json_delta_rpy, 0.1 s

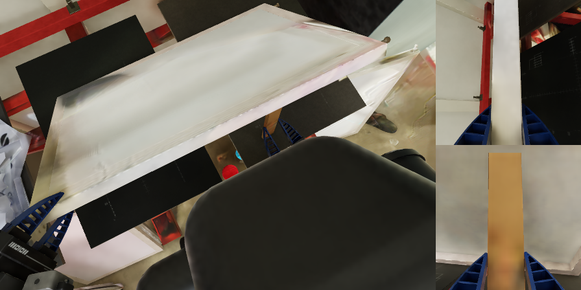R 215 -189 122, 90 14 40, 12 -99 7, 36. L 240 250 302, 57 -67 -48, -64 1 -76, 26. Camera 132 8 767, 16 -8 -98, -47 -89 0

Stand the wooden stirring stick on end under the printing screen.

{"right": {"position": {"x": -0.9, "y": -0.7, "z": -0.5}, "rotation": {"roll": 0.3, "pitch": -0.6, "yaw": -0.5}, "grip": 0.24}, "left": {"position": {"x": -0.4, "y": 0.1, "z": -0.5}, "rotation": {"roll": 0.1, "pitch": -0.2, "yaw": 0.0}, "grip": 0.16}}
